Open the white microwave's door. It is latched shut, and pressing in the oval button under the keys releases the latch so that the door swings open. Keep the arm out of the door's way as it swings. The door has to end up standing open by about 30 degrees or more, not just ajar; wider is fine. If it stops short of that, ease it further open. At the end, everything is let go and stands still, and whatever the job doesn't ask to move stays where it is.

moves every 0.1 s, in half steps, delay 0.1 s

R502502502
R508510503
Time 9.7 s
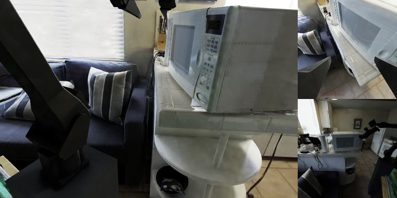C526 R505496390536564568589499454086

R521522507502502498500
R529534510504504496500
R539542509506504494500
R547552507506506494500
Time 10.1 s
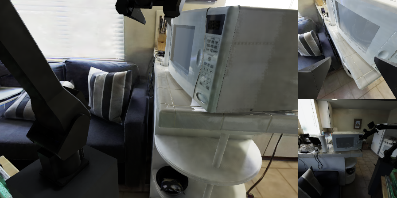C526 R510501391539562569588499452086

R550558502506506494500
R552564498506506494500
R553570490505506492500
R553572480505508490500
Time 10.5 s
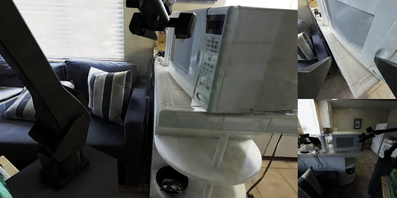C526 R520513391544557569585497448086

R548574472507508489500
R542572465507508489500
R535570457505508488500
R529566452503508488500
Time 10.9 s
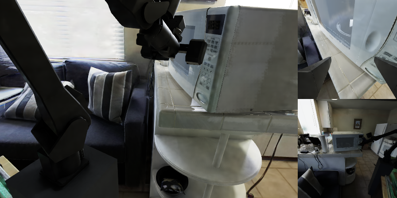C526 R530528385553550569581493442086

R520560448503508488500
R512552449503506488500
R506546449503506490500
R501540454503506490500
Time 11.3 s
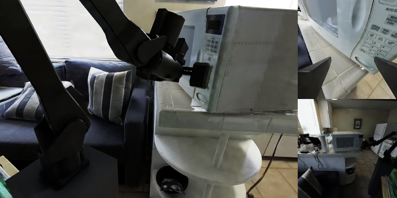C526 R533538375560544567578488439086

R497532458501506492500
R494522466501504492500
R494516476
R495510486
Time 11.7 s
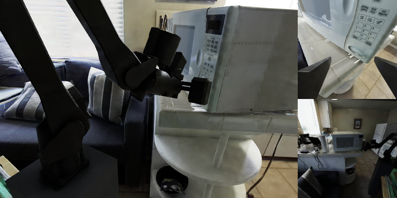C526 R533545366565539565574484435086

R500504494
hold
hold
hold
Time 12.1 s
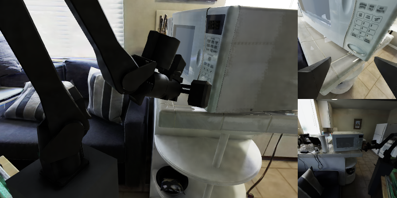C526 R533546365565539565575484435086

hold
R508506505502502498460
R517510513504502496460
R521512515506502494460
R523510514506502494460
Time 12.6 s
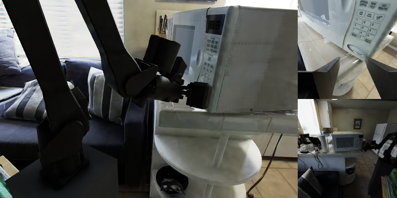C526 R535547367566537565574484435039

R523512514506502494472
R515506511502500498484
R515508509502500498500
R519512513504500496500
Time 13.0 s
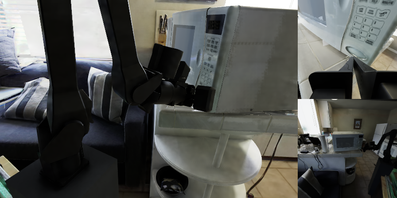C526 R538550369568533566573483434000

R523512516506502494500
R523510516506502496500
R523512514506502496500
R515508509
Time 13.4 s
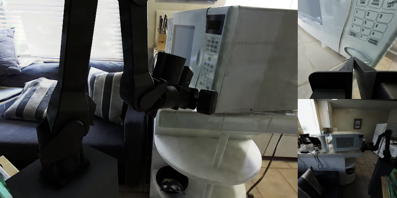C526 R542552372569529566572483433000

R513502507
R515502507
R515498509
R513498507
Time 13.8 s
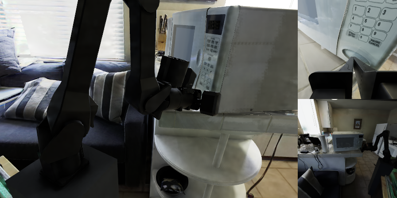C526 R546553374570527566571483432000

R508500505
R510500505
R506500506
R504500502
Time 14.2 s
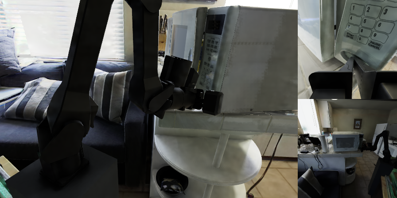C526 R547553374570527566571483432000

R490500495
R481500491
R485500491
R487492491498500502500
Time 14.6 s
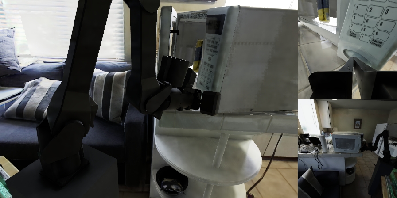C526 R545553374569527567572483432000

R483484489
R479484487496500504500
R479482487
R479484487496500504500
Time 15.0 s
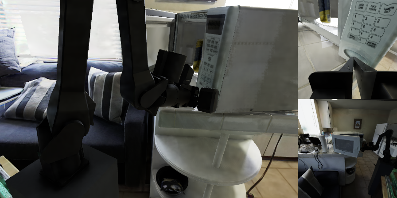C526 R542550371569529566572483433000

R479482487496500504500
R481482485494500504500
R483484487
R492492495
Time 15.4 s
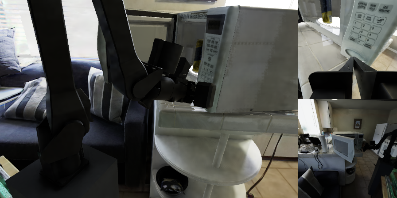C526 R538546369568533565573483433000

R498498498
hold
hold
hold
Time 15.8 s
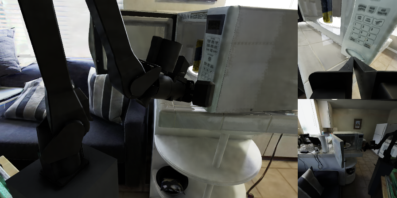C526 R537546368568533565573483433000

hold
hold
R491494493498500502540
R487486485496500504540
